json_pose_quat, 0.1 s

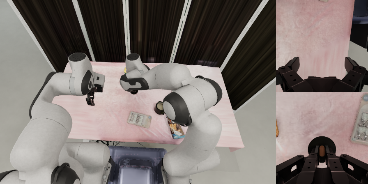R 496 38 151, 1 -1 -100, -100 2 -1, 10. L 324 262 299, -1 0 -100, -100 -2 1, 85. Camera -139 -3 1093, 54 1 -84, 4 -100 1
{"right": {"position": [0.496, 0.038, 0.151], "rotation": [0.000, -0.699, 0.716, -0.010], "gripper": 0.010}, "left": {"position": [0.324, 0.262, 0.299], "rotation": [0.001, 0.713, -0.701, -0.004], "gripper": 0.085}}

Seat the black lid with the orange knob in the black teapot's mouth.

{"right": {"position": [0.454, -0.051, 0.154], "rotation": [-0.001, -0.706, 0.708, -0.001], "gripper": 0.000}}
